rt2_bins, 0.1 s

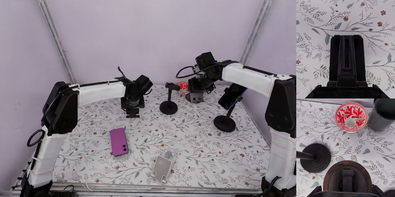R 480 -223 181, 58 10 -81, 15 -99 -1, 68. L 432 112 116, 58 15 -80, 16 -98 -8, 69. Camera -174 4 668, 76 3 -64, 2 -100 -2

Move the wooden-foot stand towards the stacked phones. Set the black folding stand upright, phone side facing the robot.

0 112 144 129 128 126 123 112 139 145 124 128 128 124 114
